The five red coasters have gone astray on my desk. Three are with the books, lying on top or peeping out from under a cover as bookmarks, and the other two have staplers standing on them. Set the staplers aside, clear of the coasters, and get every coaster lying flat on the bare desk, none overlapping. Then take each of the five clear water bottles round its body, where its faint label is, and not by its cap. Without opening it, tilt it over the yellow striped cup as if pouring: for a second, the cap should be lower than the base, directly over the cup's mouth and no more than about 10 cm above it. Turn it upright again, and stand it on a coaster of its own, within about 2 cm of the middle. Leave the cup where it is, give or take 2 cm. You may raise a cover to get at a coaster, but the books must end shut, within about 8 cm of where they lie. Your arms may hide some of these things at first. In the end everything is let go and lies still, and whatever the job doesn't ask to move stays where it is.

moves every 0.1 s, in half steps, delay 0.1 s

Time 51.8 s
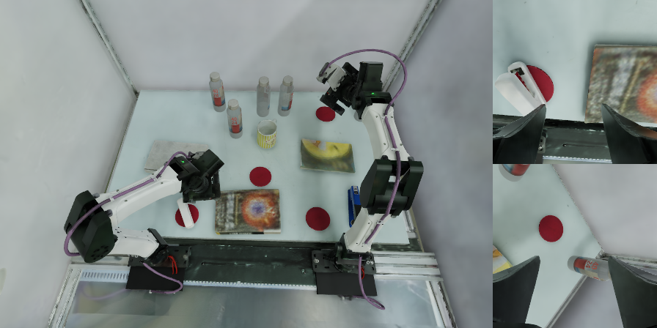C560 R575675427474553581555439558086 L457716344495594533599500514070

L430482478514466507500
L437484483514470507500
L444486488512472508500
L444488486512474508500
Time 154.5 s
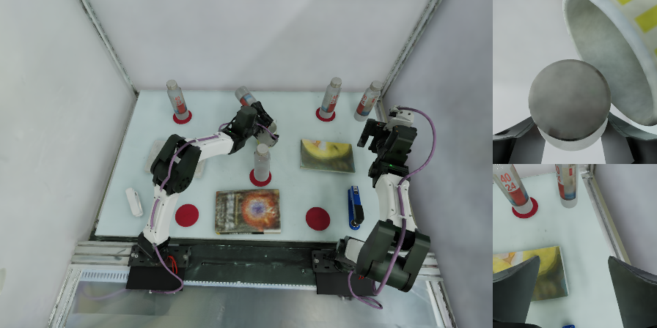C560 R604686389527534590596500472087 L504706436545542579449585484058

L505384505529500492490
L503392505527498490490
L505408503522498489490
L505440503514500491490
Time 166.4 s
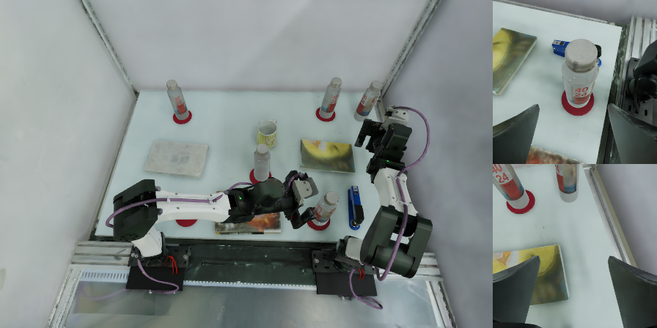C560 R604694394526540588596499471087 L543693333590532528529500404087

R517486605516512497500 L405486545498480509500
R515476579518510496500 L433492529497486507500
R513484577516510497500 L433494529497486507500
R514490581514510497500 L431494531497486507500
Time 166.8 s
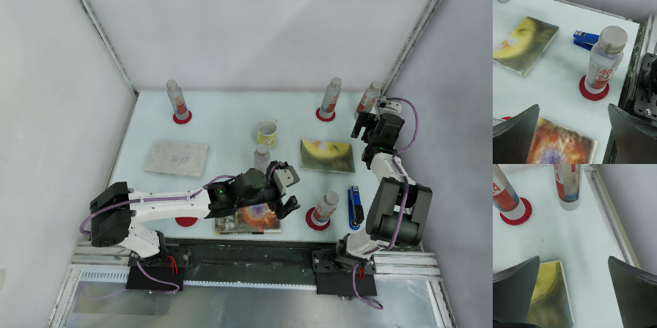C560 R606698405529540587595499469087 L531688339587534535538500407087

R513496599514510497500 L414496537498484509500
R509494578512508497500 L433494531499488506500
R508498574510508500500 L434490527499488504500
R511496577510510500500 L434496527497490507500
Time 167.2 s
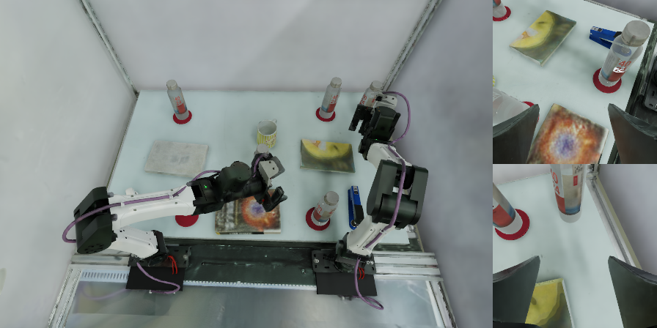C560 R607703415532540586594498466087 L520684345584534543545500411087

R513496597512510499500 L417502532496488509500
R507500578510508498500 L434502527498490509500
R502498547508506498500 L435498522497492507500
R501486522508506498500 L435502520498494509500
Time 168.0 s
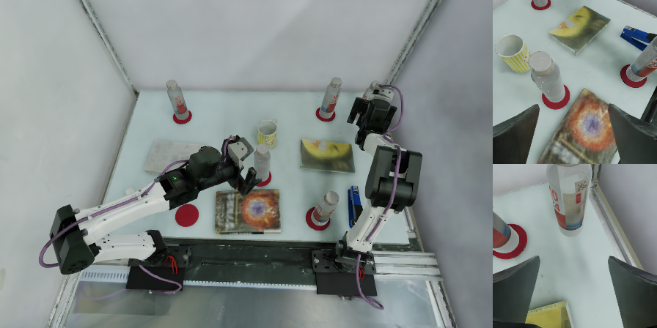C560 R609704426536538586593499462087 L499679355576535555559499419087

R499488513 L424506525496494511500
R499502506 L441506519498496511500
R502510500 L440502517498496509500
R502510498 L440502517498498509500
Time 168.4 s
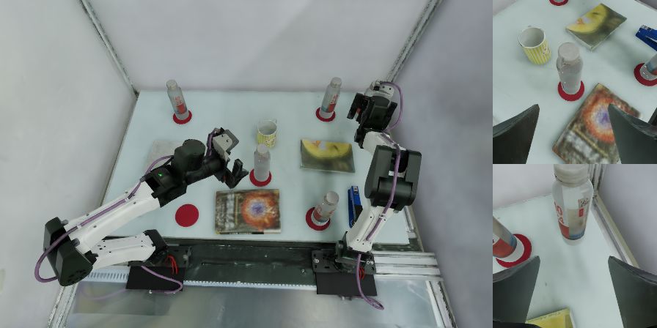C560 R609702428537534587592499461087 L488678360571537560565499424087

R502504498 L428498526498496509500
L443496523500496508500
L449490517499500506500
L447484520499500506500
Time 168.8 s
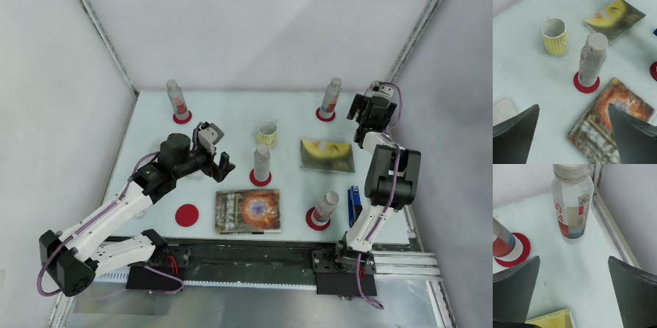C560 R609702428537535586592499461087 L478678365566539564570499428087

L432476527501498506500
L447472522
L450472517503500503500
L449476519501500504500
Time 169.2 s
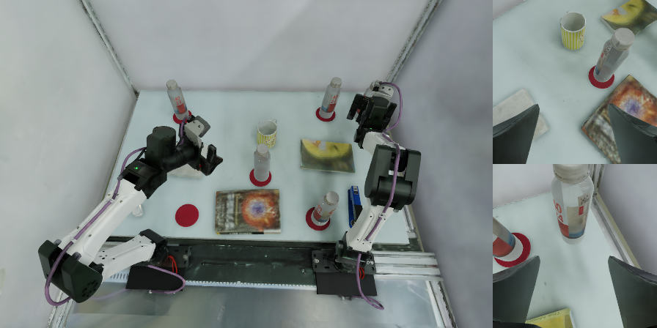C560 R609702428537535586592499461087 L468676369561541567574499433087

L433474529501498504500
L450478523
L455482520499502504500
L454486522497502505500
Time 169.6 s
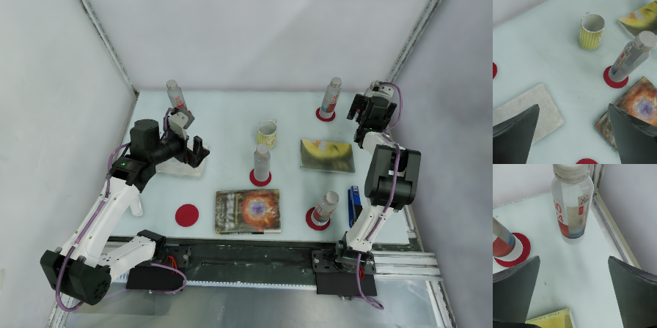C560 R609702428537535586592499461087 L457673374556541572579500438087

L437482532497496505500
L423480539497492507500
L428478534497494505500
L435480531497496505500
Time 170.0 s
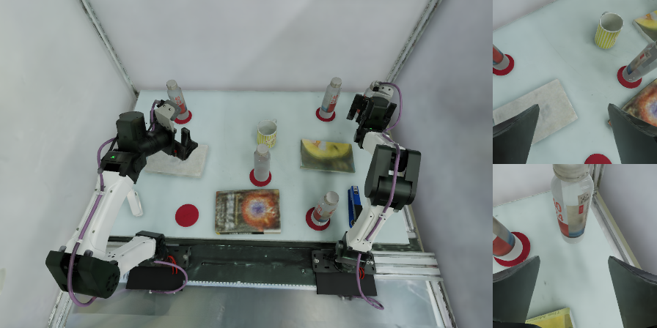C560 R609703428536535586592499461087 L444670380549543576584500445087

L457488520
L467490515497502503500
L474492514497502503500
L471488517
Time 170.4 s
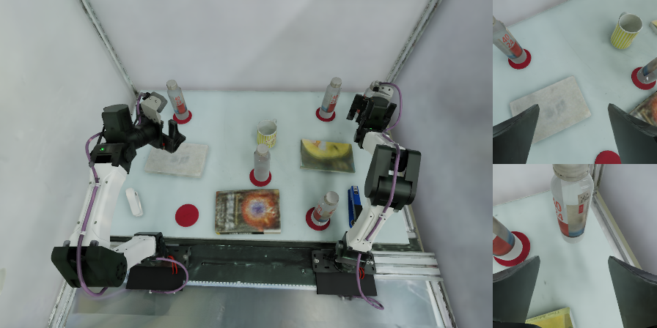C560 R609703428536535586592499461087 L436668384545544578586500450087

L473490516498500502500
L478492513
L486494511498504502500
L488492511498504502500
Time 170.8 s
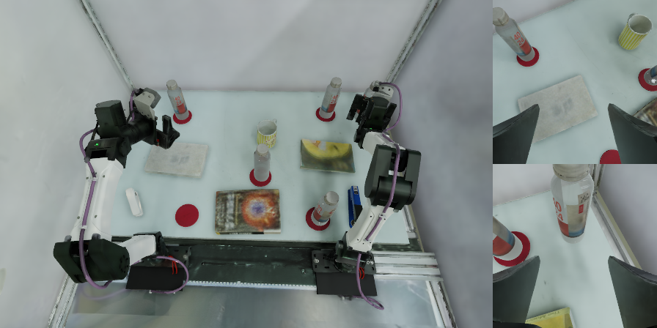C560 R609703428536535586592499461087 L431667386542545579588501453087

L490492510
L488492509498502502500
L488494509
L493494508
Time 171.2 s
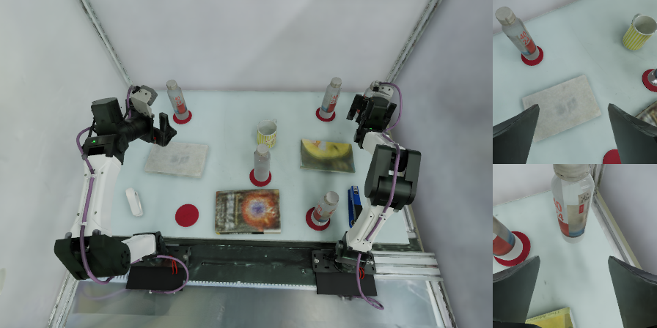C560 R609703428536535586592499461087 L429666387540545579589501454087

L497496507
L501498504
hold
L501496504
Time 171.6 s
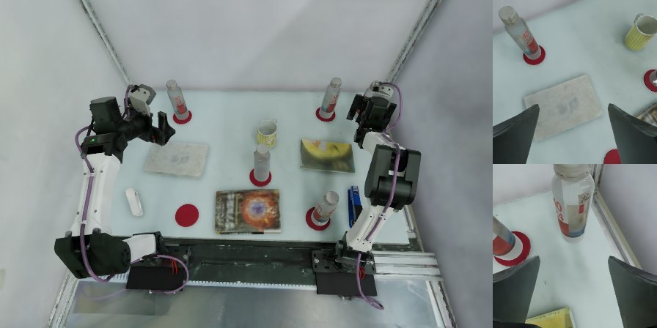C560 R609703428536535586592499461087 L429666387540545580589501455087

L501496504
L502498502
L502500500
L503500497
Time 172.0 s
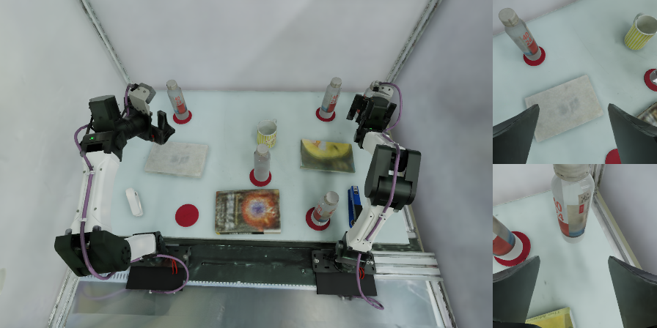C560 R609703428536535586592499461087 L429666388541546579588501453087

hold
hold
hold
hold
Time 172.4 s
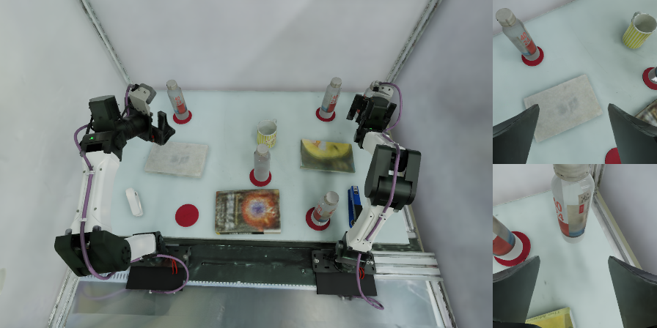C560 R609703428536535586592499461087 L429666387542546578588501452087

hold
R509512525
R519524551
R524532564
R528562574
R531580565492500502500
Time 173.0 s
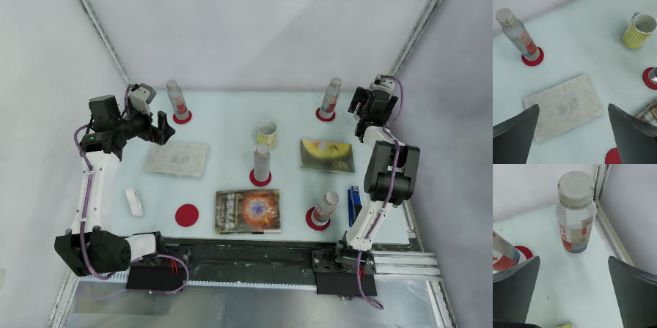C560 R611700437536531588592500462087 L429666387542546578588501452087

R528572555492500502500
R527558547494500501500
R523546540494500501500
R520542537494500501500
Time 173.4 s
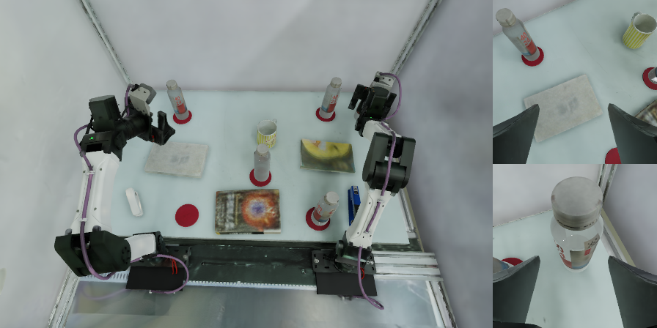C560 R614705444536531588592501462087 L429666387542546578588501452087

R516548525490500500500
R512558518488500501500
R511562514486500501500
R513562514486500503500
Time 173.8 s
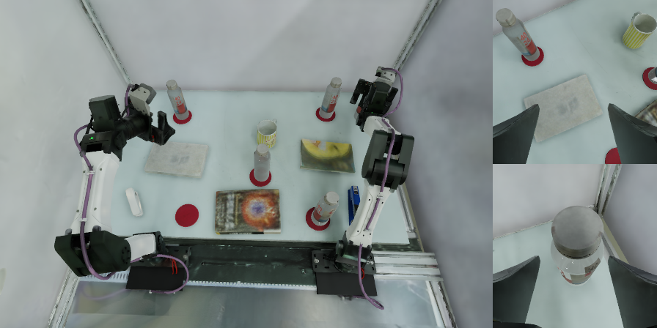C560 R616703450537530588592501461087 L429666387542546578588501452087

R513560514488500503500
R513558514488500503500
R513558514488502501500
R512558510488502501500
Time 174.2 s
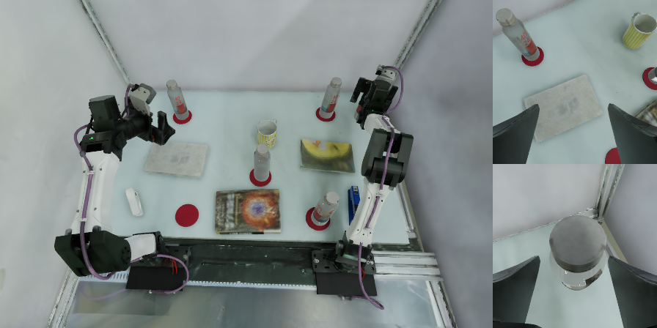C560 R617704452536530588592501462087 L429666387542546578588501452087

R509558504488500501500
R506558501488500503500
R506556499488500503500
R506556499490500502500
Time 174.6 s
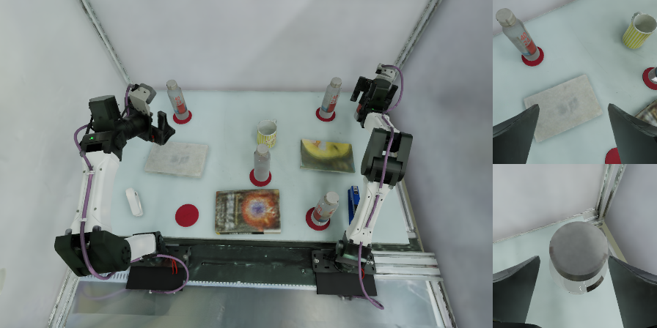C560 R617704453536530588592501462087 L429666387542546578588501452087

R508556498490500502500
R506552499490500502500
R506534499492500500500
R502510500
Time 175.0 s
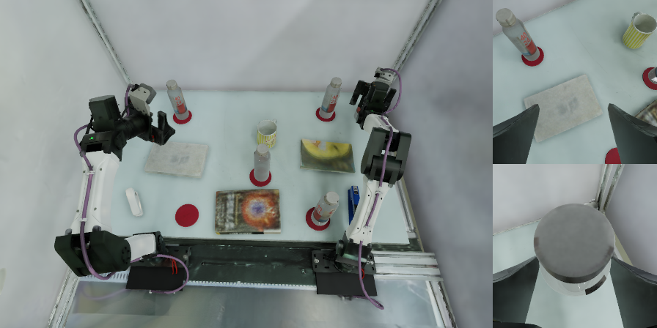C560 R618711453536535586592500461087 L429666387542546578588501452087

R500490500
R498484502
R498486502
R498488502
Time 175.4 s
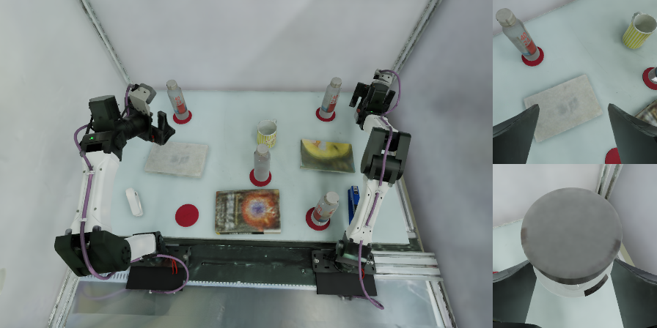C560 R618713453536536586592499461087 L429666387542546578588501452087

R498488502
R498490500
R498490500
R498490500
R498490500
R498490500502500500460
R498492500502500500460
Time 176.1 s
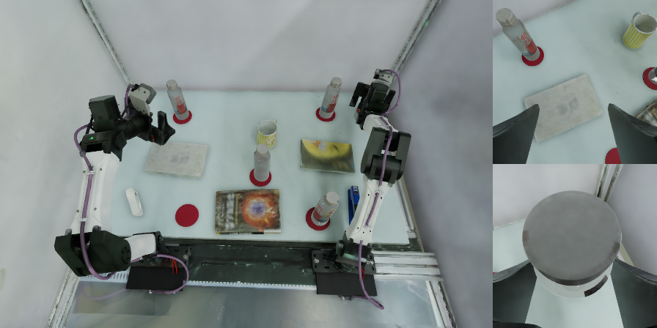C560 R618713453536536586592499461077 L429666388542546578588501452087

R500492500502500500460
R500492500502500502474
R500492500502500502473
R500492500502500502473
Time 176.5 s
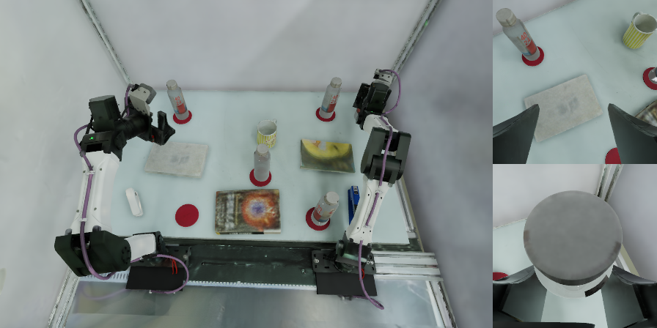C560 R618713453536536586592499462058 L429666388542546578588501452087

R498452500
R500414500
R482394483503488495490
R467376468506474489490
R449380454510466481490
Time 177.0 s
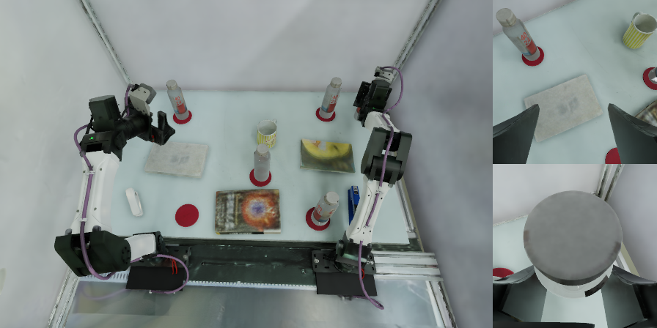C560 R617707451533539586594498465058 L429666388542546578588501452087

R436404442509464476490
R437442444505466476490
R432468451503468475490
R420476460504468472490
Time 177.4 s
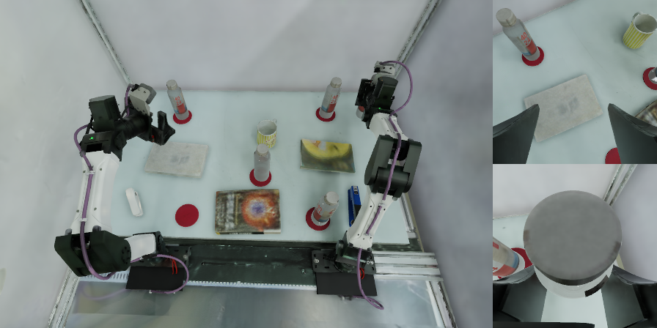C560 R610696440523537590597490479058 L429666388542546578588501452087

R413470466506468472490
R405458469510466469490
R407446475516466468490
R413448476516470468490
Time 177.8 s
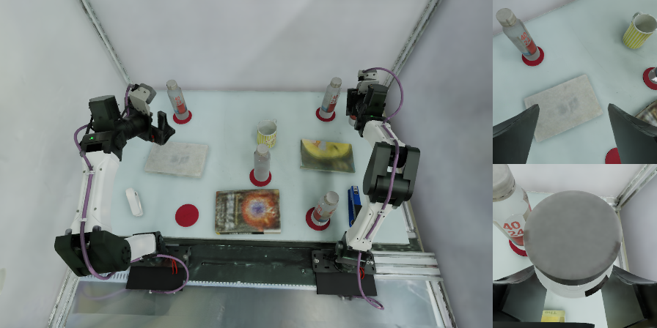C560 R597696433513539591598479495058 L429666388542546578588501452087

R411456478516472468490
R409464479514472468490
R412470480514474468490
R412472482514474468490
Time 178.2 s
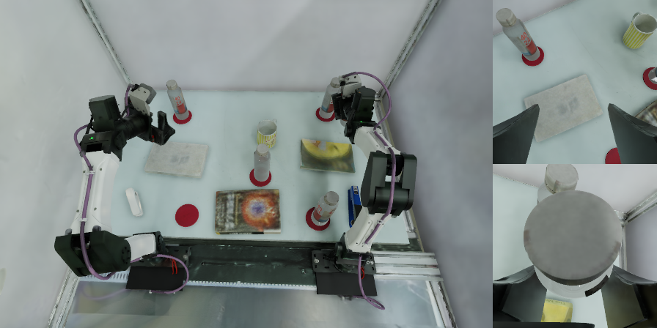C560 R583693429503536593594467510058 L429666388542546578588501452087

R411472487514476468490
R418472491516478468490
R415472496516478468490
R416474500516478468490
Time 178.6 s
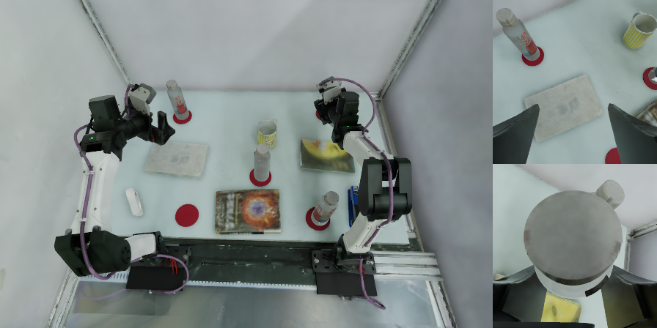C560 R568692426493535593586455523058 L429666388542546578588501452087

R420476501516480470490
R417478506518482469490
R416480510518482469490
R417482516518482469490
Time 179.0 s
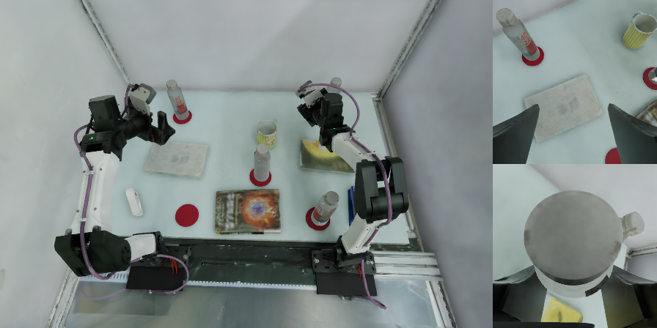C560 R555691426486534593576443532058 L429666388542546578588501452087

R415488523518482469490
R415492533518482469490
R417492541516484470490
R439488538516488478490
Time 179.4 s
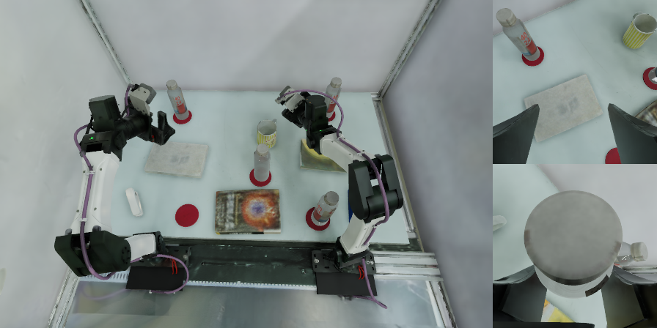C560 R541692426479534592563433539058 L429666388542546578588501452087

R448484536517490482490
R460486531515494484490
R458490534515494484490
R455492530514494487490
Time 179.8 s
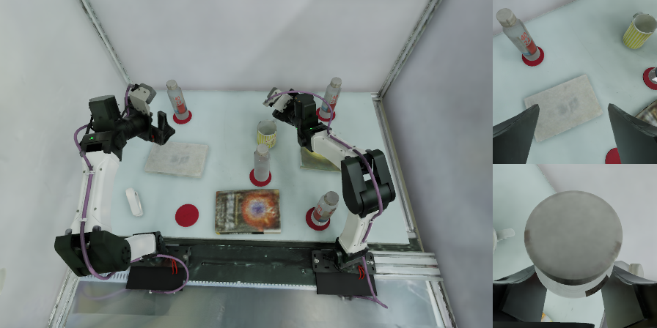C560 R535691429476533591555427540058 L429666388542546578588501452087

R459494527512494489490
R467492526512496491490
R473490526512498491490
R475492524513498493490
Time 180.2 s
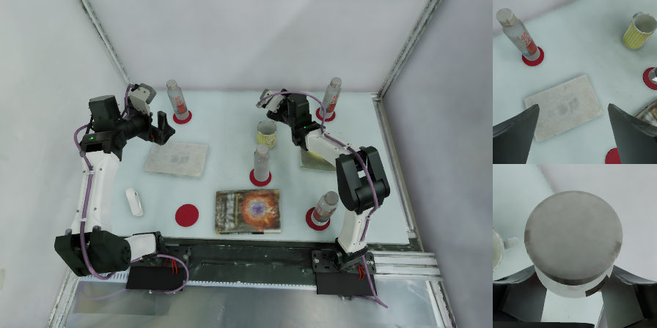C560 R531691430474533591550424542058 L429666388542546578588501452087

R473494524511498494490
R472494522511498494490
R476492522518490469490
R481492518525484445490
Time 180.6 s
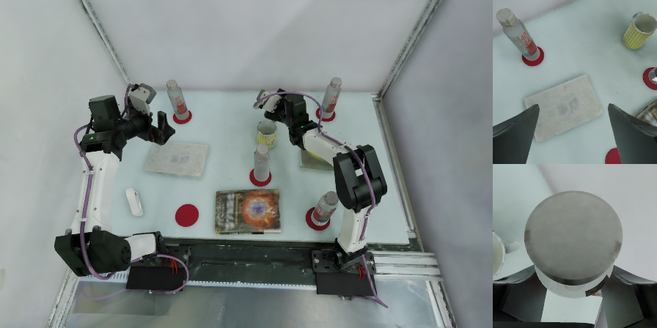C560 R528691431473532591546421542058 L429666388542546578588501452087

R487494517530478424490
R489496517534474413490
R491502516537474406490
R494510511536472402490
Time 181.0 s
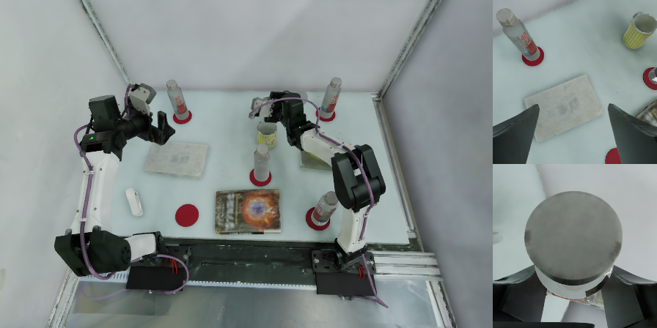C560 R528688433472531591510407535058 L429666388542546578588501452087

R494518510534472401490
R493522508533472399490
R492518508527480427490
R493516508518488453490
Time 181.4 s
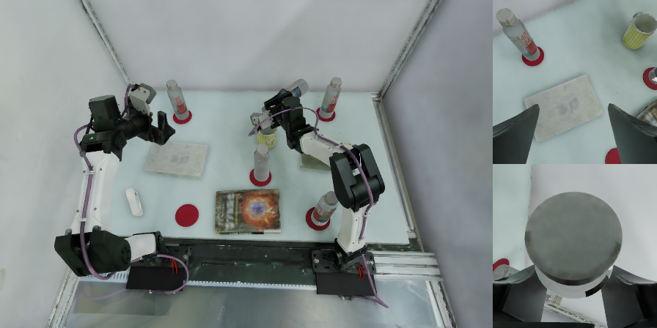C560 R528688433472531591465409521058 L429666388542546578588501452087

R495516507513496475490
R495516507509498486490
R497518505507500492490
R497522505505502495490
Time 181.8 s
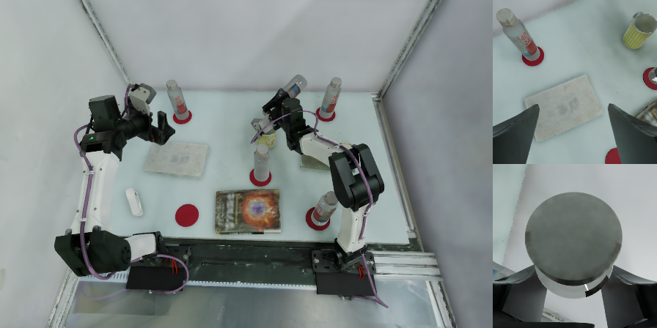C560 R527687434472530591456412516058 L429666388542546578588501452087

R499522504
R498516502
hold
R496490499
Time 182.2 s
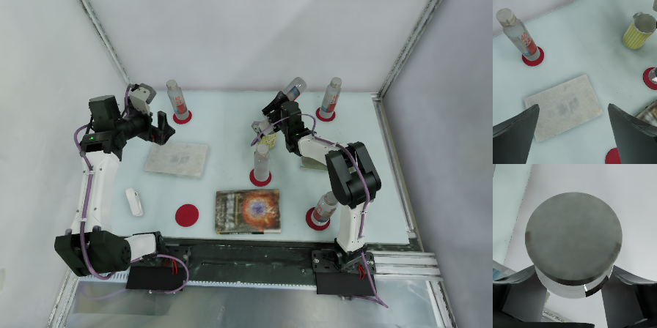C560 R528691434473531591454413516058 L429666388542546578588501452087

R496486501
R498492500
R500494500
R502494500
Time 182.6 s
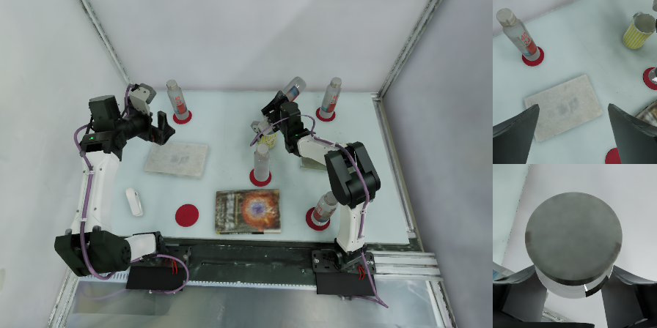C560 R527690434473529592454412515058 L429666388542546578588501452087

R500494500
R500496500
R500496500
R500496500
R500496500
R500496500
R500496500
R500496500
R500496500489510535490
R500496500478520570490
R500494500471530601490
R498486500469534619490
R496482501466538628490
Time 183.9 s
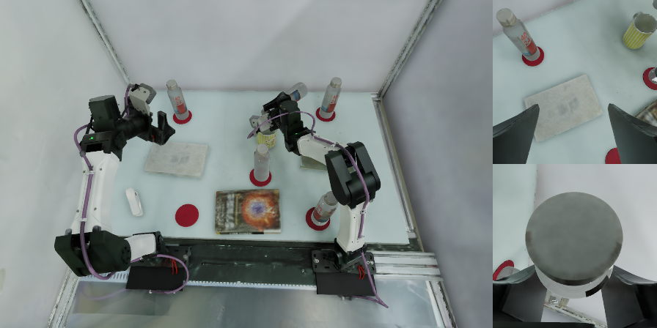C560 R527692434473530591488405528058 L429666388542546578588501452087

R496484499465538630490
R468456476468522607490
R441426454473504584490
R415402428477488564490
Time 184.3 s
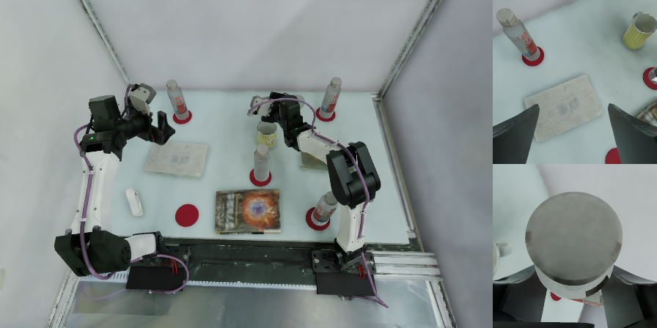C560 R525693432473532591540418541058 L429666388542546578588501452087

R391380415484478557490
R414398435490480541490
R430424442489482533490
R443452447484484528490
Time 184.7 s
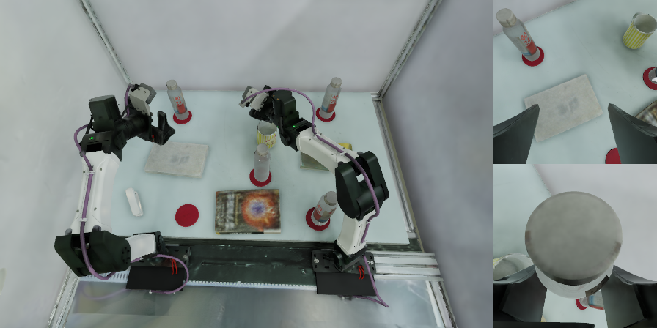C560 R510677422457527586553430548058 L429666388542546578588501452087

R442466441479484525490
R452466451484486520490
R443454443487482523490
R439446437488482527490
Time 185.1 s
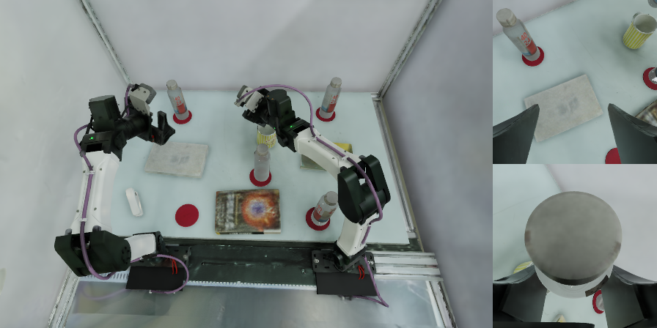C560 R503678416451533581555440558058 L429666388542546578588501452087

R434446431486480530490
R446450442489482525490
R444460439489482525490
R445470436487482523490
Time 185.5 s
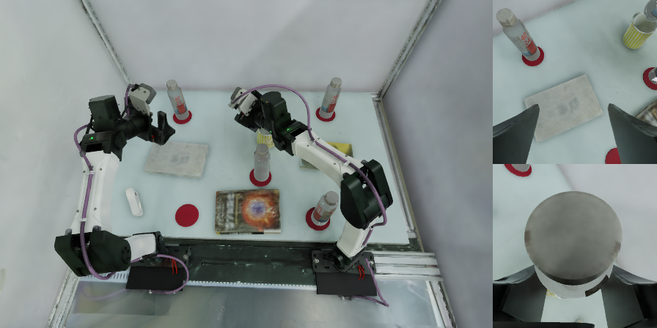C560 R495675407442533575556449566058 L429666388542546578588501452087

R437478428483480524490
R450484439486482519490
R451498435483482518490
R453512433481482518490
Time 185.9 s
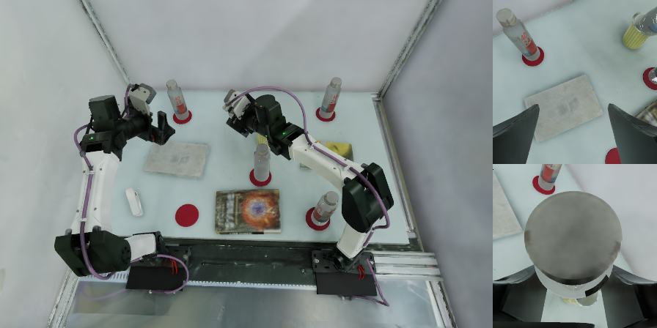C560 R487673400435531569555457571058 L429666388542546578588501452087

R446522422480480519490
R455516434483482516490
R451508435485482516490
R451500435487484517490
